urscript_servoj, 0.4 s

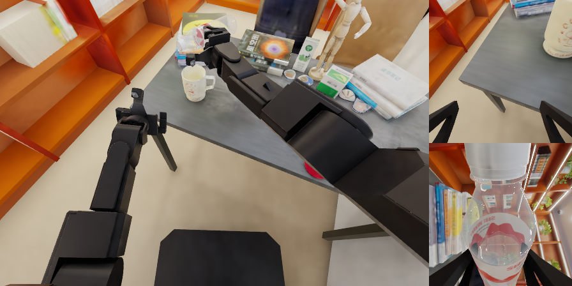R joints -49 -5 48 -37 54 -9 3, 804 70 220, 89 46 -3, 6 -4 100, 52. L joints 6 -8 0 86 1 -1 -35, 606 264 73, 84 6 -54, -1 -99 -13, 99. Torso joints 40. Base. Camera 215 27 584, 49 1 -87, 3 -100 0
servoj([-0.8612, -0.0831, 0.8305, -0.6418, 0.9443, -0.1612, 0.0521]) # right
rq_move(122) # right
servoj([0.0969, -0.1457, -0.0051, 1.5032, 0.0160, -0.0159, -0.6022]) # left
rq_move(3) # left
set_torso([0.040])
set_base([0.000, 0.000, 0.0000])

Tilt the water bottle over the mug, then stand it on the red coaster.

servoj([-0.8666, -0.0923, 0.8370, -0.6401, 0.9448, -0.1618, 0.0519]) # right
rq_move(223) # right
set_base([0.000, 0.000, -0.0003])
